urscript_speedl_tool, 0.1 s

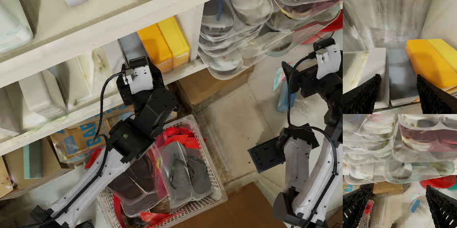R 319 908 286, -33 55 77, 92 1 39, 94. L -87 938 277, -22 36 91, 97 -4 25, 61. Camera 1558, 0 99 16, 100 0 0

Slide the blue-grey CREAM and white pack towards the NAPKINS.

speedl(in_tool([0.000, 0.000, 0.000, 0.00, 0.00, 0.00]), a=5) # right
rq_move(0) # right
speedl(in_tool([-0.004, 0.062, 0.011, 0.01, -0.06, 0.04]), a=5) # left
rq_move(88) # left
